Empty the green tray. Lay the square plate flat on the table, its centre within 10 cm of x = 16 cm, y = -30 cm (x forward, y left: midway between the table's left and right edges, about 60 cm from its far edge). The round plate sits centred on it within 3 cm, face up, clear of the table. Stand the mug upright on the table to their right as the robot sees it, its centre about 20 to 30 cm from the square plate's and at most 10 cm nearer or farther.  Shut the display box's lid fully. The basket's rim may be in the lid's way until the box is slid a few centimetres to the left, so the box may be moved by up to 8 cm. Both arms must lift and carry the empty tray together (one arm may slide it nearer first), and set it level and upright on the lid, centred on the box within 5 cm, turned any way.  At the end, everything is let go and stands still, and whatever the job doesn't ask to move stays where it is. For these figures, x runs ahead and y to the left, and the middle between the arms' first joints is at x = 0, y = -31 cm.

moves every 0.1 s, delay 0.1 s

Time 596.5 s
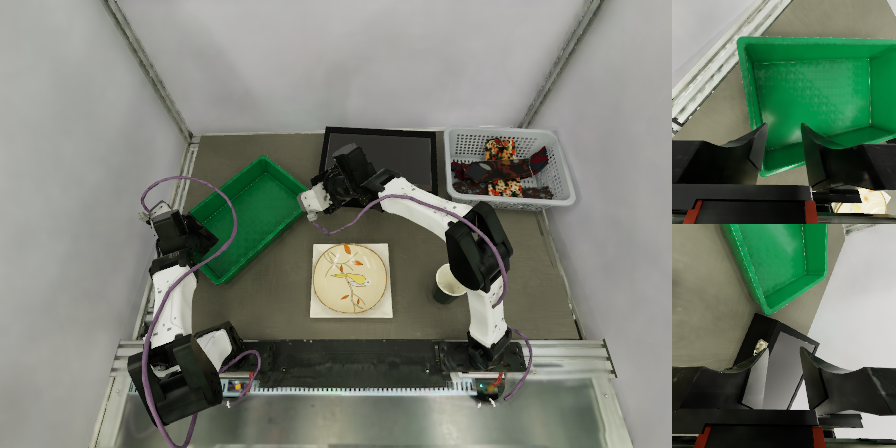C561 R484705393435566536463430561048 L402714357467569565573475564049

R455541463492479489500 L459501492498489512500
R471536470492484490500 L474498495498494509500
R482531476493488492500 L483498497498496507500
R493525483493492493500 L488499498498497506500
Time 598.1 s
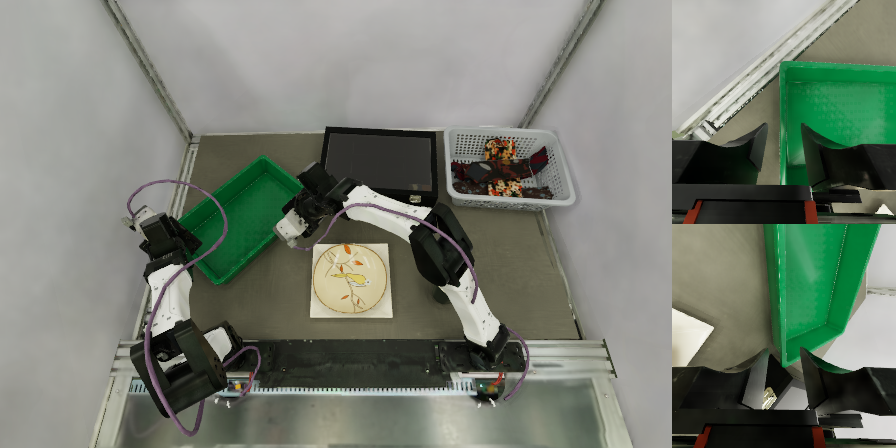C561 R468718381437576515441441555048 L390715355452565558568485572049

R501498502
R501498502
R501498502
R500498501
hold
hold
R500498501
R500498501
R500498501
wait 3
R493509505 L502512501
R485519509 L503523501
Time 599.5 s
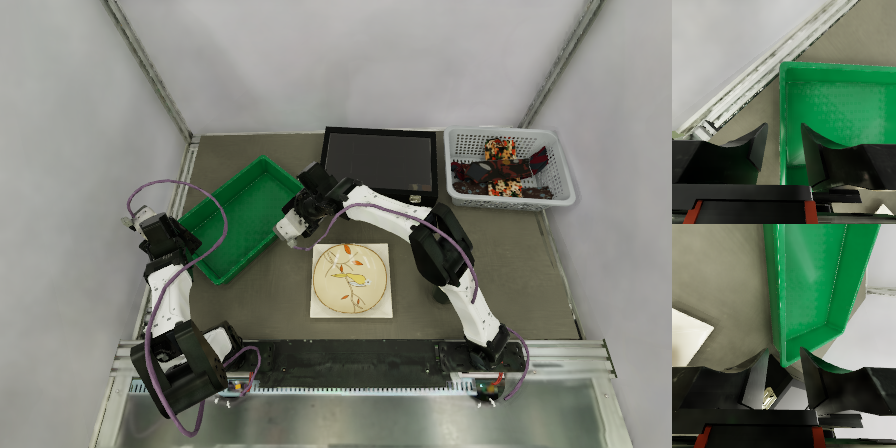C561 R468718381437576515441441555048 L390715355452565559568485572049

R482524511 L503531502
R483530512 L503531505500499500500
R490525505 L501522509502499501500
R494514502 L499514511504499502500
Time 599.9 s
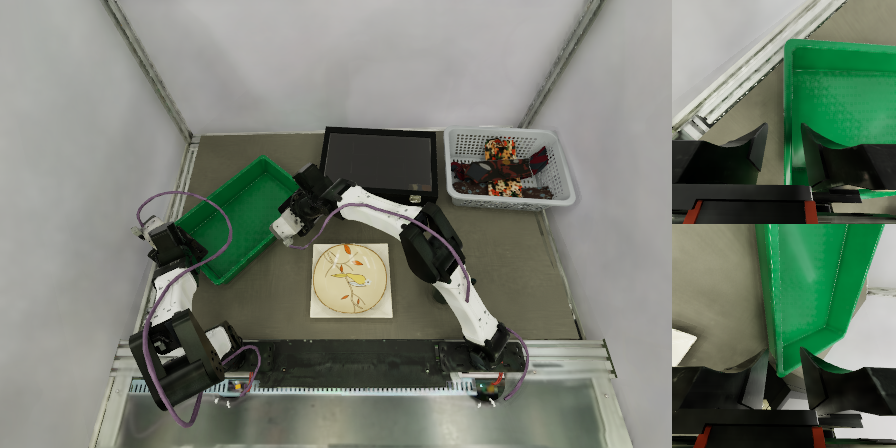C561 R464723384437576515442440555048 L391725352453569556567486573049

R495504501501501501460 L498505510505499503460
R495501501501501501460 L497499508504498503460
R496501501500501501463 L497496507503499503461
R497502501500501500487 L497496506502499502488
